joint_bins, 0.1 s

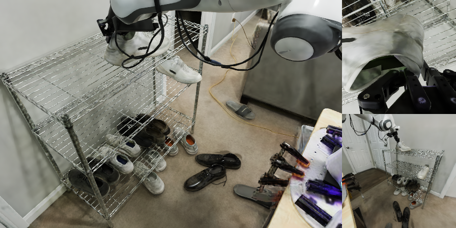R joints 33 54 -37 -62 37 138 17, 878 159 258, 51 4 -86, 30 93 22, 20. Camera 200 664 647, 44 -58 -69, -78 -62 2

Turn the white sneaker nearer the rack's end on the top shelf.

127 132 125 134 127 125 136 0
